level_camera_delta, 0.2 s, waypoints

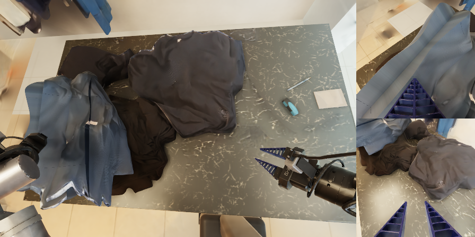R 189 620 59, -73 52 45, 52 0 85, 35. L -579 561 112, -54 69 49, 67 0 74, 0. Camera 896, -12 95 29, 99 13 0

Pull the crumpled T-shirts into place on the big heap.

R500500500500500500501 L495502499501500500500
